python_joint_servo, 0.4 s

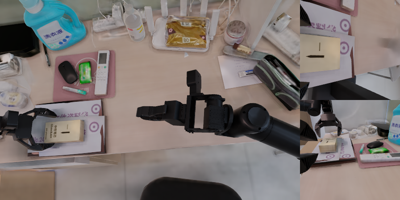R joints -43 -37 60 -123 -147 15 -38, 325 137 157, 8 91 -41, -4 -40 -91, 23. L joints 47 68 43 -90 29 -15 -89, 278 454 74, 6 -71 -70, -100 -9 0, 94. Camera 150 5 882, 29 14 -95, 5 -99 -13
right.servo_j([-0.746, -0.650, 1.040, -2.150, -2.569, 0.270, -0.662])
right.gripper.move(0.023)
left.servo_j([0.820, 1.179, 0.744, -1.570, 0.508, -0.267, -1.554])
left.gripper.move(0.094)

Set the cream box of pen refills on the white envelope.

right.gripper.move(0.024)
left.servo_j([0.885, 1.198, 0.795, -1.571, 0.538, -0.273, -1.547])
